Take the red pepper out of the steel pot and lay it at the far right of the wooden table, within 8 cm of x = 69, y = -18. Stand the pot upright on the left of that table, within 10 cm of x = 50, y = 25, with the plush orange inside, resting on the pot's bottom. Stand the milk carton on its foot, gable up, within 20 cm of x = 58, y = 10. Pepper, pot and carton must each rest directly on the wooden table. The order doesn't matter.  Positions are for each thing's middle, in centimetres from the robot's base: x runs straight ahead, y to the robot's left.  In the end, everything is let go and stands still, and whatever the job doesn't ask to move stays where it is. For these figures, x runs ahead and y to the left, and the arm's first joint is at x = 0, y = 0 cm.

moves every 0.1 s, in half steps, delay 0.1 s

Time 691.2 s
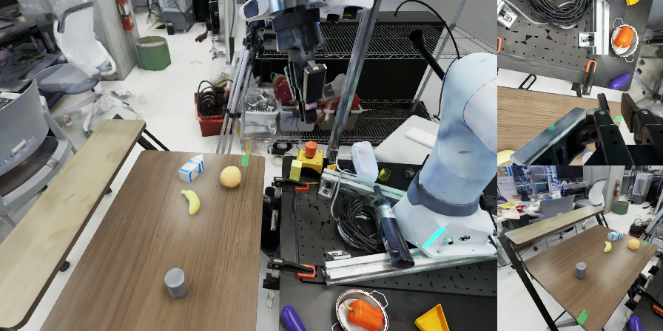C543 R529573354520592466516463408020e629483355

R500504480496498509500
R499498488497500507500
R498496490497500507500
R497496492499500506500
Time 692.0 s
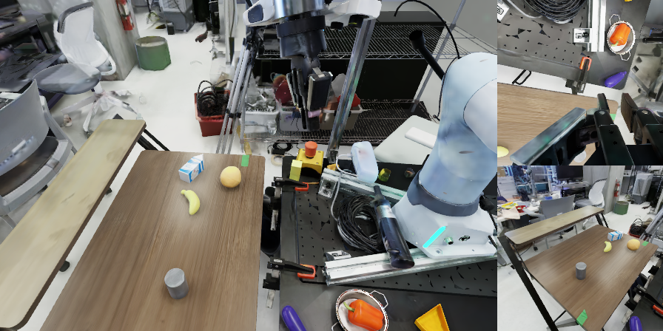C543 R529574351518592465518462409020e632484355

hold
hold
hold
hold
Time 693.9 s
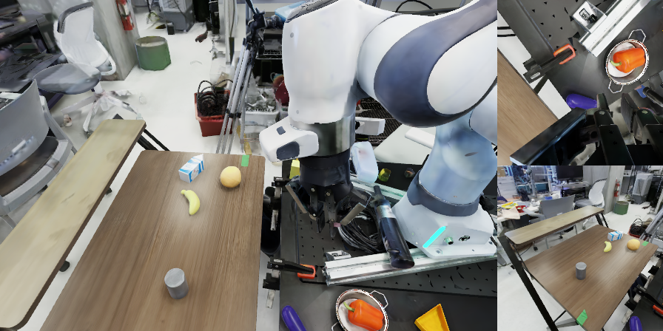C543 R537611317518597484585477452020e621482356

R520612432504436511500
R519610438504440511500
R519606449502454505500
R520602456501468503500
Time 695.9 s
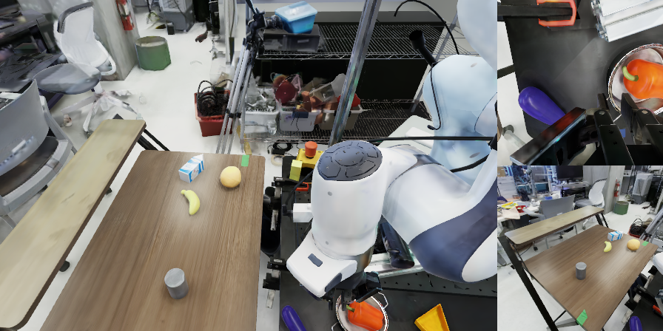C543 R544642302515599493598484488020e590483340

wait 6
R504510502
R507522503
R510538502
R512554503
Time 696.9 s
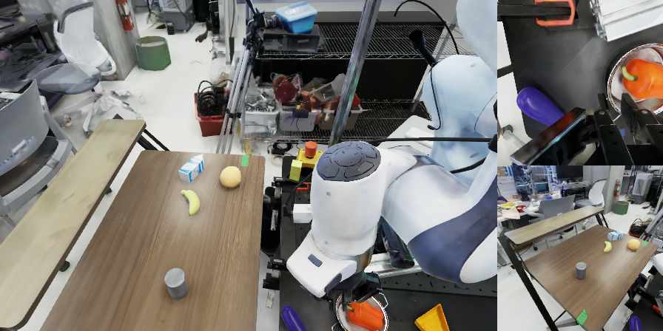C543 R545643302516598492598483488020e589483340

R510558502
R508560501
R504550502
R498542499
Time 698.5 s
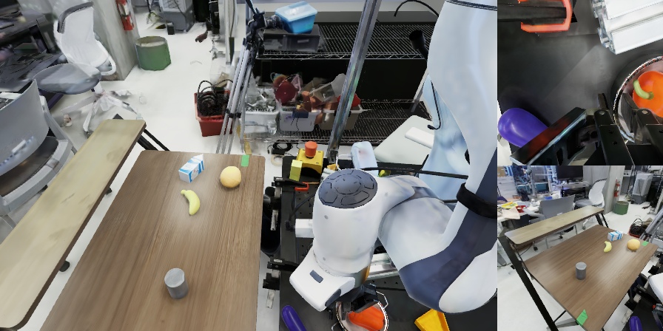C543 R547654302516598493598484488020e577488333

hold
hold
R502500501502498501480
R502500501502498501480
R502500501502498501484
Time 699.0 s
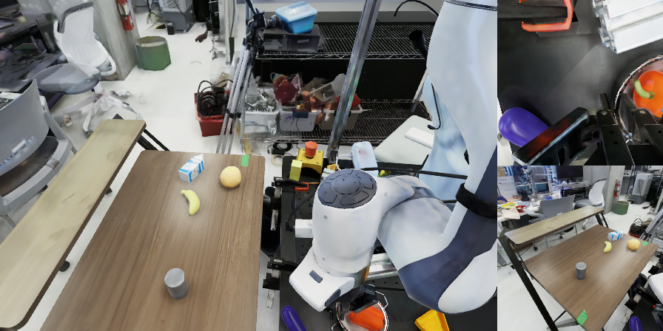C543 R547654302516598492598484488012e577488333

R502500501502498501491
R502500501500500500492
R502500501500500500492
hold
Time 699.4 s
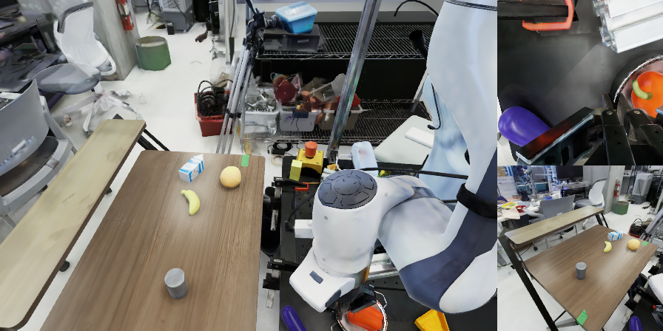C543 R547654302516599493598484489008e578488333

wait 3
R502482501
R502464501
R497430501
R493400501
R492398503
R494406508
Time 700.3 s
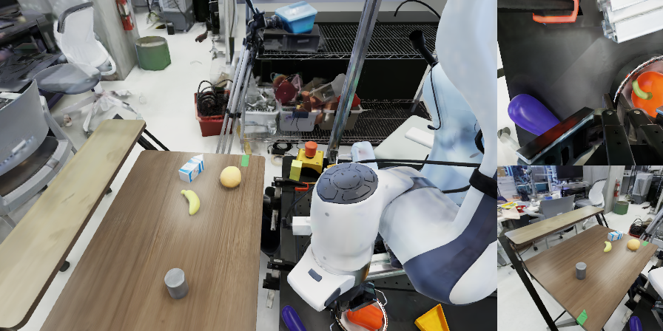C543 R544648301515599493598484490008e582486336

R502436510
R509460513
R511478514
R512486512
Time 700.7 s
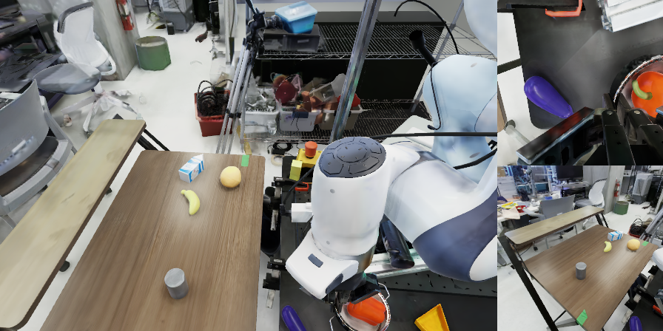C543 R543640301514599492598485490008e592482342

R510488511
R508488510
R506488507
R503490503
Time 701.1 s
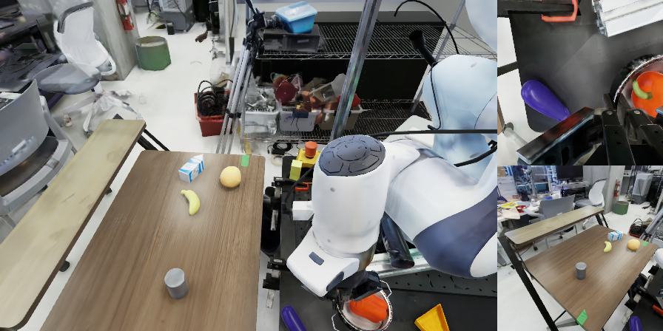C543 R544640302515599493598484489008e593482342

R501492503
hold
hold
hold
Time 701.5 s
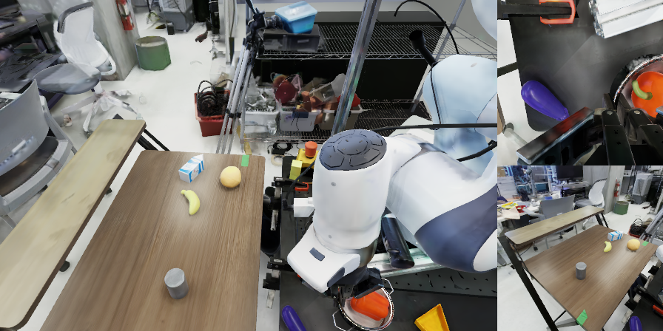C543 R544638302515599493598484489008e595482343

hold
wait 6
R485496500
R470490498
R429478497500496500492
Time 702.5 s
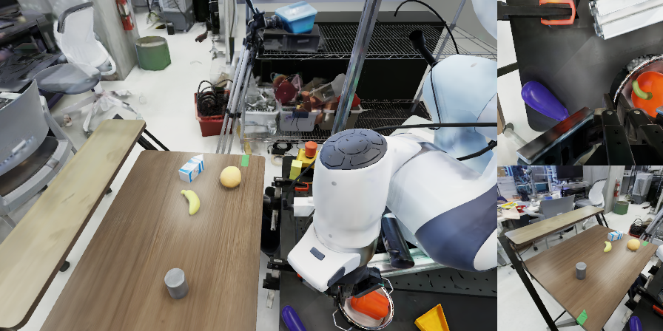C543 R544638303515599493598484489008e595481344

R392468495500492500492
R354474493500488500492
R328486492499484497492
R318510490500480496492
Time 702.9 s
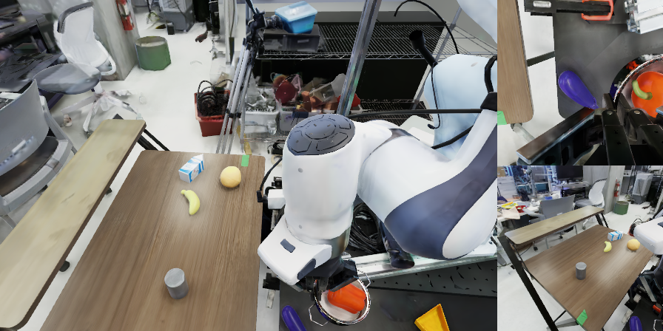C543 R529632303513599494599486492008e591482344

R312534490501476494492
R311552487501474494492
R312564483499474493492
R326574481499476493492
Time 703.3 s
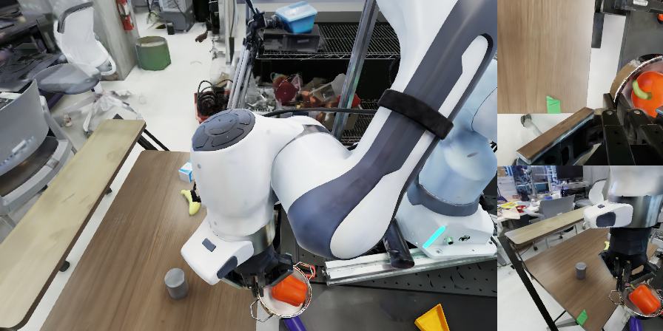C543 R503632304513599496599487501008e576488340

R342580481498476495492
R371588479498480495492
R395592479498484495492
R426592480498488495492
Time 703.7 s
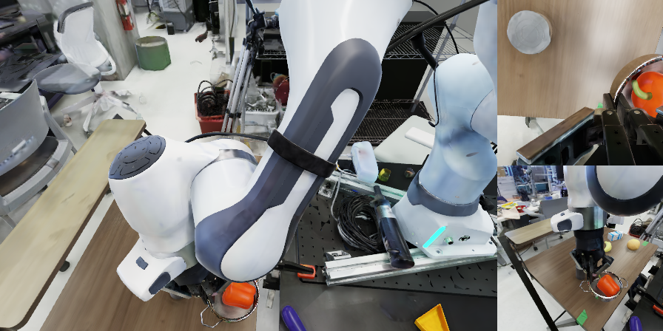C543 R482641304514599497599486510008e558499336

R444590479497492497492
R463580481497492497492
R473572481496494498492
R479560484496494500492
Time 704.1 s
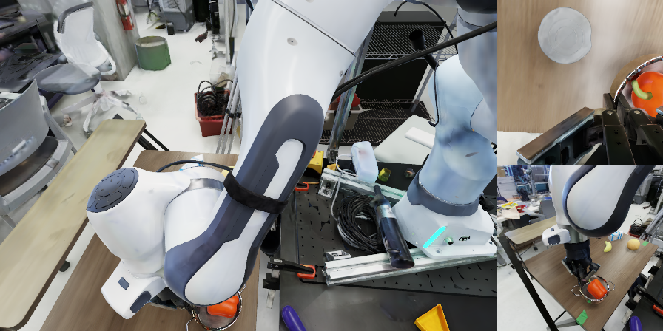C543 R475653304517599498598483512008e548509334

R481550483496494500492
R483536484495496502492
R486526483495496502492
R488518483495496502492
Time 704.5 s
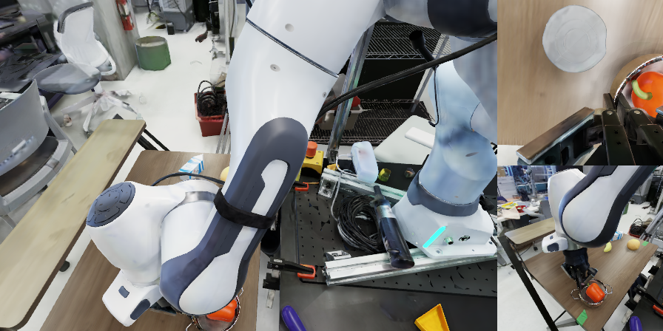C543 R474657304518598499598482512008e545512333

R489516482495496502492
R490516482495496502492
R492516483495496502492
R494516484497496503492
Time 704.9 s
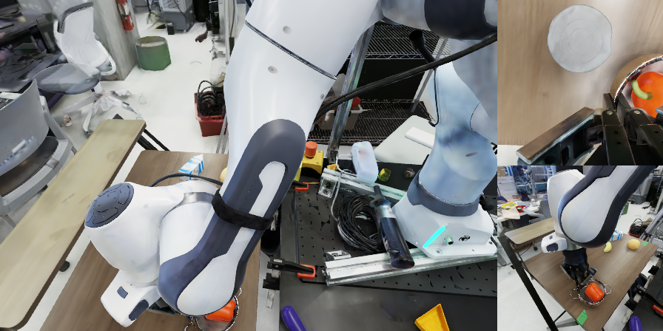C543 R473658303517598498598483513008e544513333

R496512485
R499506488
R499500493
hold
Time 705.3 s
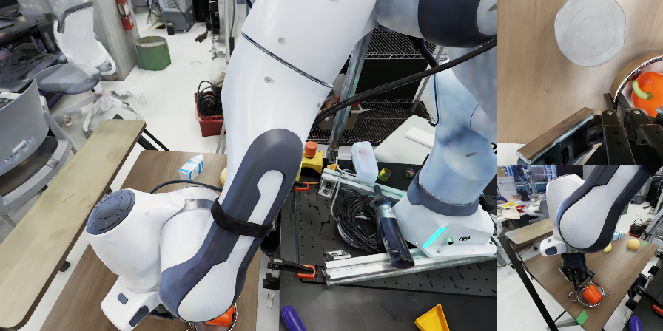C543 R473659302516599498598484515008e544514333

hold
hold
hold
R502498501498500499514
R502498501498500499513
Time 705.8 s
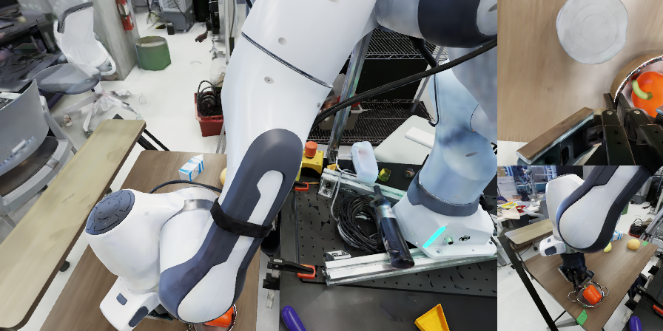C543 R473659302516599498598484515008e544514333

R502496501498500499512
R502496501
R500482500
R499468502
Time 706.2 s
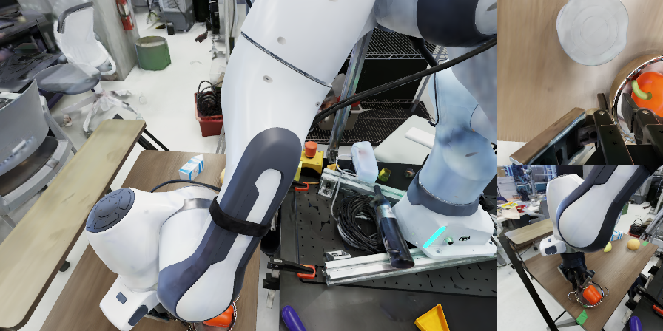C543 R472659302516599497598484515020e544514333

R494432519
R492400536
R496390577498506499500
R500392612494510499500
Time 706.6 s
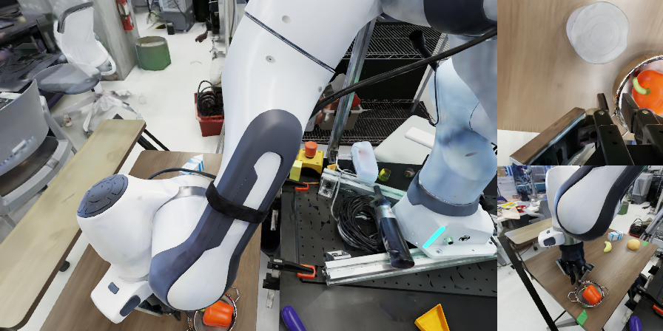C543 R468650304514599496598486514020e546510337

R512422644488516501500
R521452663483522503500
R527476668482526505500
R525490663481528509500
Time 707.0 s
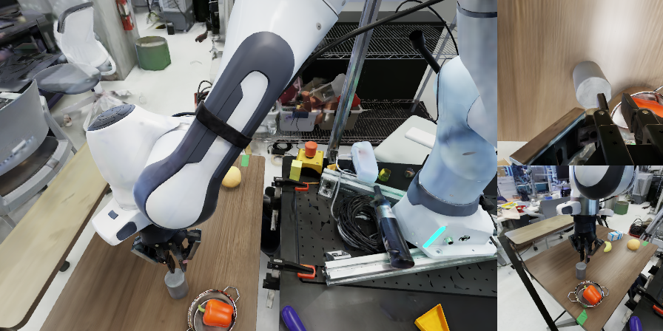C543 R466641324512599488599489506020e550503346

R522494655480528511500
R518492649480528511500
R513490646479528512500
R511488645479528512500
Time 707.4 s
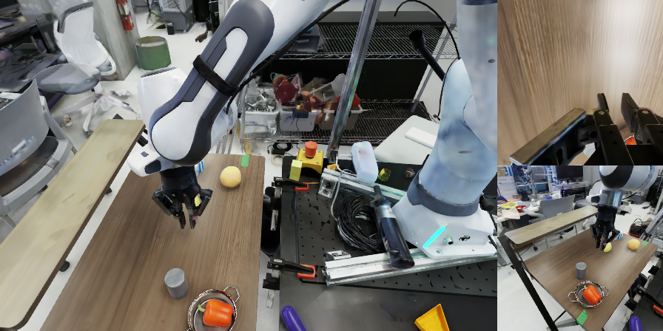C543 R466641350504597475599494491020e553501358

R509488645479526512500
R507490646478526510500
R504492642478526510500
R500492641476526509500
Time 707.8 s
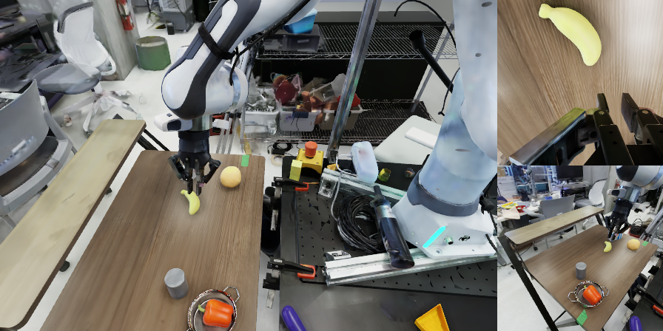C543 R467640376492594466597499476020e555501370

R492496639474526510500
R488500639472526509500
R484504638473524507500
R483508635474522508500
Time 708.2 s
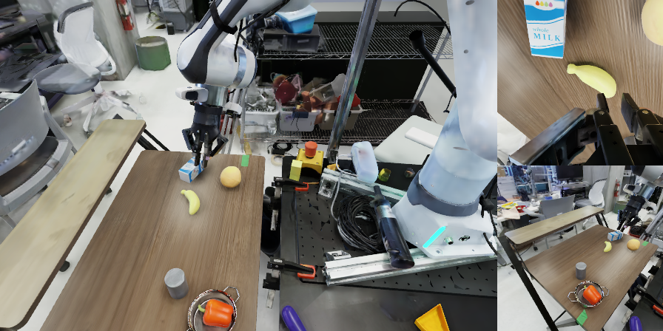C543 R467638402479588456591502459020e558504382

R480512623480518506500
R480516612483512503500
R478522589488506501500
R477528571491502500500
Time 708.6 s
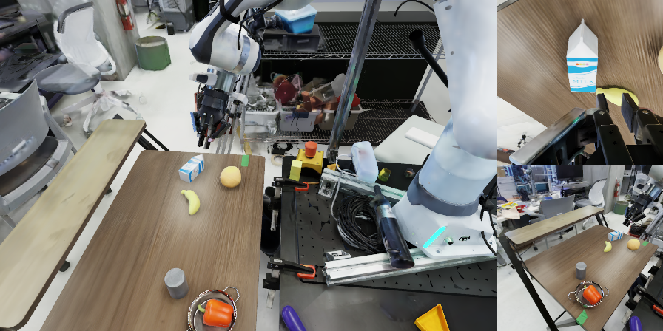C543 R466639420472583453587502451020e558510391

R477534540494498499500
R481538518495496498500
R488530503495496496500
R493520497497496497500
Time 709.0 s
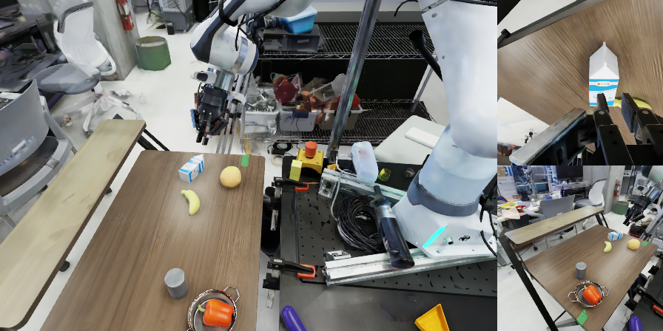C543 R463642427470582451586502450020e556516396

R495510496
R498504495
R499502493
R501504492
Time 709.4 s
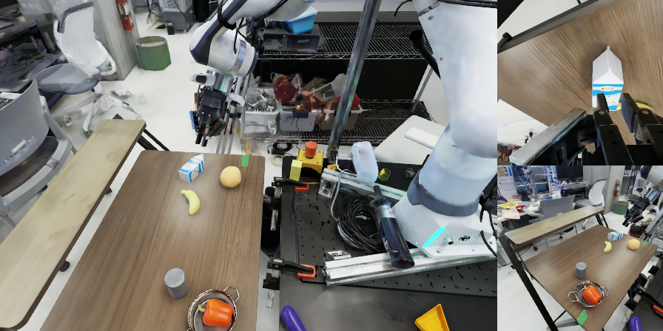C543 R462643427470582451586502450020e555518397

R502506495
R503506499
R504506502
R503504503
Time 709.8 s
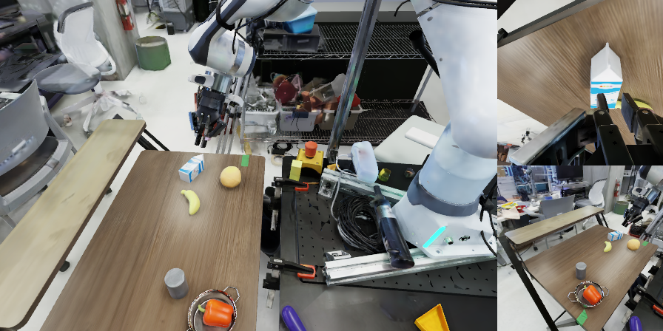C543 R462644426471582450587501451020e554518397

R504502502
hold
hold
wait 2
R500504496499500497540
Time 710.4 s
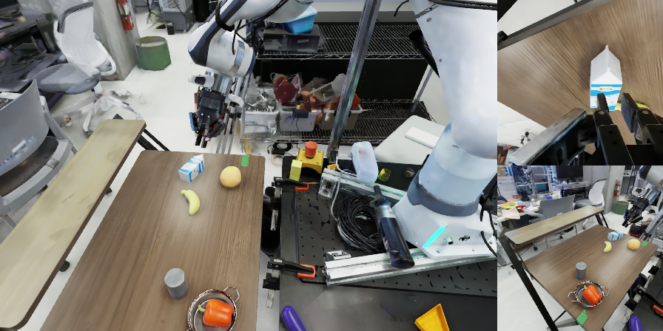C543 R462644427471582450587501451020e554519397

R497512492499500497540
R493526486500500500540
R489538482500500500531
R482550477500498500521
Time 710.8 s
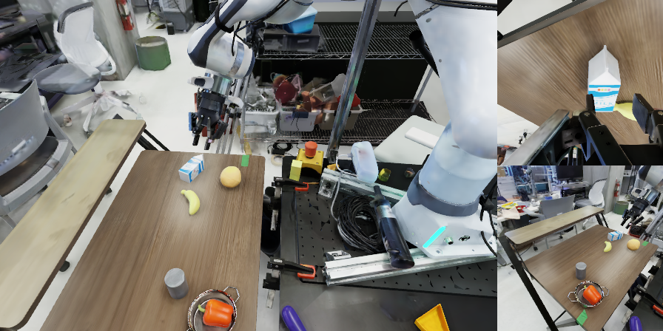C543 R463646425473582449588499452047e553520397

R477558474502498501512
R472558474
R470556478
R471546481504502506500
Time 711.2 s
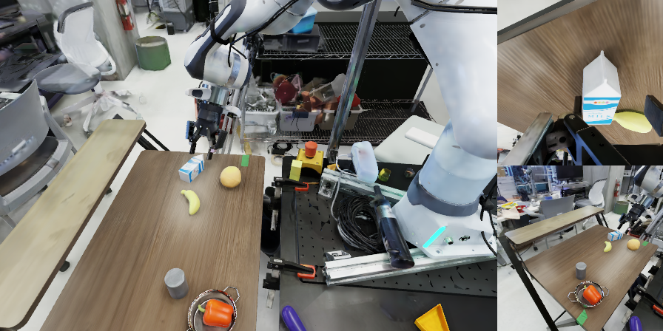C543 R462653420475582448589497454064e550523397

R473538486504504506500
R475528491502504505500
R478522495501504507500
R478514499501504507500
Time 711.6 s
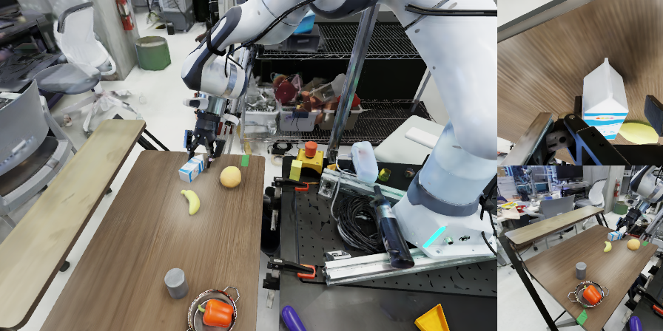C543 R460659417476582448589497454064e548527397

R482508501501504507500
R481504503501504507500
R484502502501504507500
R484502502501504507500
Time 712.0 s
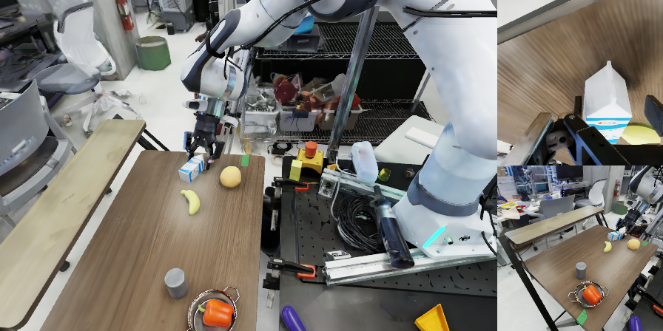C543 R460660417476582448589497454064e547528397

R484504502501504507500
R487504501502504505500
R493502501
hold
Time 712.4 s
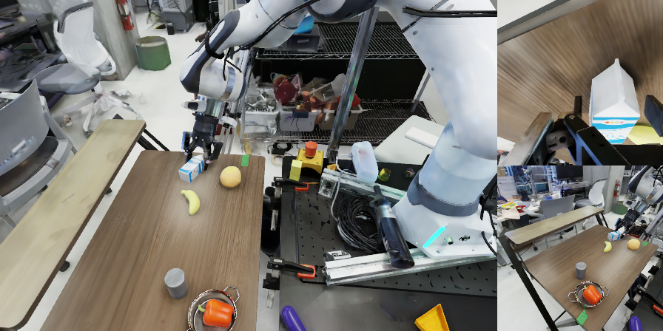C543 R458660417474582449588499453064e547528397

hold
R504498502
R504498500
R503498497
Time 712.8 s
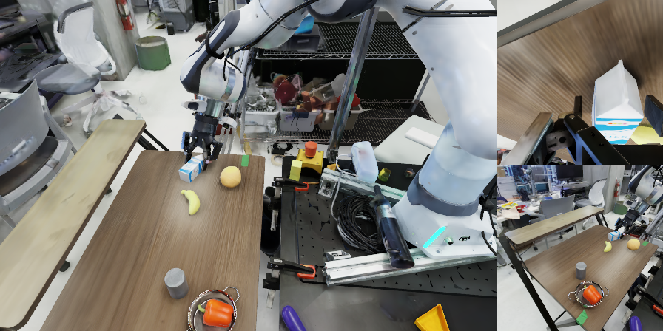C543 R457660418473582449588500452064e547528397

R502500495
R502500495
R503500497
hold
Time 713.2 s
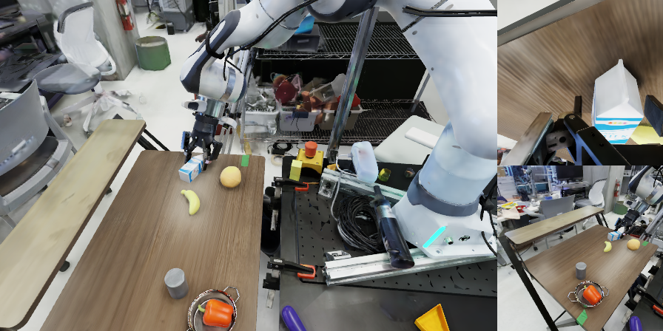C543 R457660418473582449588500453064e547528397

hold
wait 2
R502498501500500500460
R502498501500500500460
R502496501500500500460
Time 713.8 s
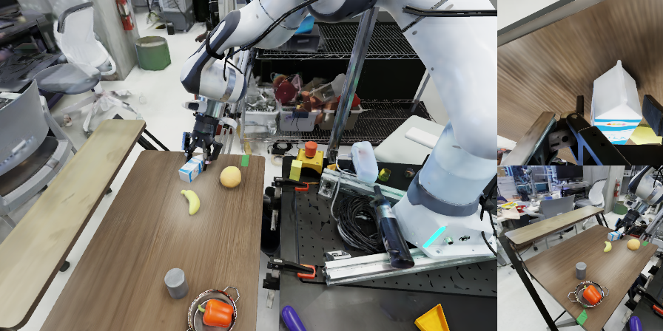C543 R458660417473582449588500452050e547528397

R502498501500500500460
R502498501500500500460
R503498499500500500463
R502498501500500500463
